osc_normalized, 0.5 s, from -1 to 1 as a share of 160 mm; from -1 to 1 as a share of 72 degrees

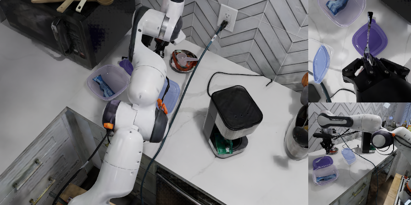R 745 182 86, -10 18 -98, 89 45 -1, 19. Camera -156 -248 1237, 49 24 -84, 44 -90 0

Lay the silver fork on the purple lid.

[0.004, -0.002, 0.002, -0.002, -0.004, 0.002, 0.99]
